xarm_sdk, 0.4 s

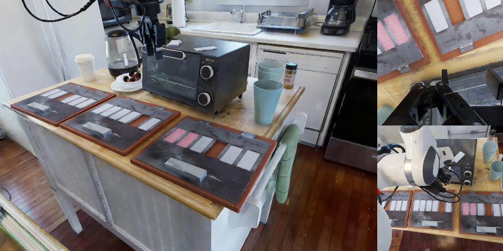R 564 -77 218, 2 -3 -100, 41 91 -2, 54. Camera 1 -567 410, 71 47 -52, 54 -84 -3
arm.set_servo_cartesian([563.6, -76.9, 217.9, -178.8, 2.0, 155.8])
arm.set_gripper_position(520)

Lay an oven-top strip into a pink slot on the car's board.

arm.set_servo_cartesian([597.5, -117.0, 248.3, -179.8, -0.1, 147.9])
arm.set_gripper_position(514)
